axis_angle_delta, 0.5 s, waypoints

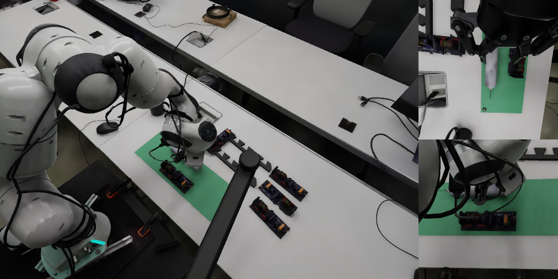R 459 24 77, -1 45 -89, -100 -5 -1, 71. Camera 145 -435 977, 41 39 -82, 69 -73 0

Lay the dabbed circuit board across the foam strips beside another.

position: -8.0 0.9 1.6; rotation: -0.99 0.01 -0.13 27.0; gripper: 7.0
